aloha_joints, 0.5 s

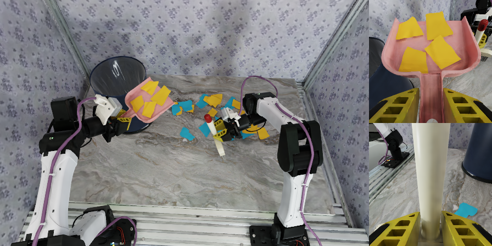R joints 12 122 94 -75 -71 -102, 333 -74 150, -27 91 -33, 96 27 -4, 23. L joints 10 61 61 -40 51 37, 295 233 291, 63 -66 -41, -74 -67 -7, 25. Camera -105 16 884, 55 3 -84, 5 -100 -1
[0.181, 1.058, 1.061, -0.693, 0.898, 0.648, 0.27, 0.203, 2.125, 1.633, -1.314, -1.232, -1.788, 0.25]

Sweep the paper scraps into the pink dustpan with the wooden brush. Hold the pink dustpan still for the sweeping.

[0.300, 1.255, 1.445, -0.930, 0.859, 0.716, 0.00, 0.203, 2.125, 1.643, -1.321, -1.238, -1.791, 0.00]
